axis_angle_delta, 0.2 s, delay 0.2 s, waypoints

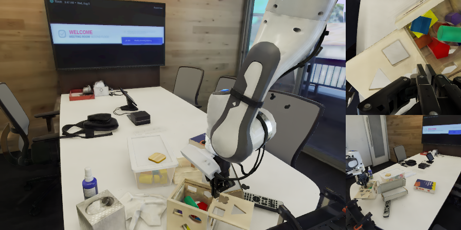R 361 214 165, 3 -4 -100, 99 12 3, 8. Camera -110 582 643, 86 -38 -34, -40 -91 2

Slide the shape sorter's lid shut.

position: -1.6 -0.3 1.0; rotation: 0.44 0.42 0.79 4.6; gripper: 0.0
